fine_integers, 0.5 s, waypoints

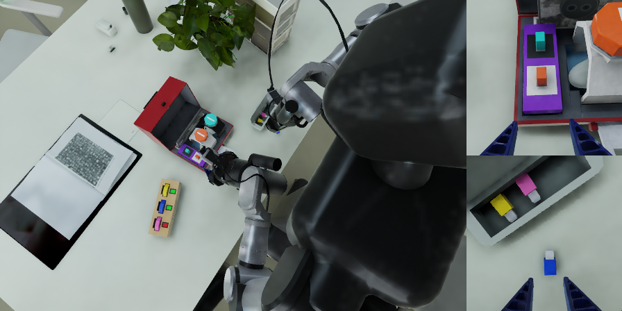R 212 -198 44, 16 -9 -98, -51 -86 -1, 29. L 347 62 56, 73 4 -68, 5 -100 0, 49. Camera 154 190 918, 15 -22 -96, -83 -56 0
21242,-19792,4443,29770,-8197,2693,2896,34709,6200,5627,-28608,-685,-12467,4881

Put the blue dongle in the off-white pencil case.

20965,-19738,3643,29766,-8052,2678,3004,34652,6139,5653,-28599,-668,-12456,4766
